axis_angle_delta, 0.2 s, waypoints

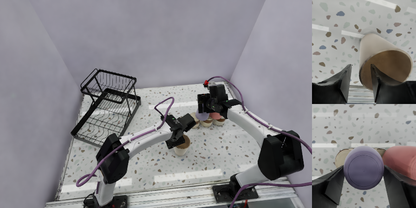R 404 -248 169, 72 1 -69, 2 -100 1, 67. L 228 -47 120, 36 -2 -93, 25 -96 12, 34. Camera -108 56 873, 63 -3 -78, -9 -100 -3

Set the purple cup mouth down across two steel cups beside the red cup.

right position: -0.2 0.0 0.0; rotation: -0.02 0.99 -0.10 0.4; gripper: 6.4
left position: 0.0 0.0 0.0; rotation: -0.25 -0.15 0.96 0.1; gripper: 3.4
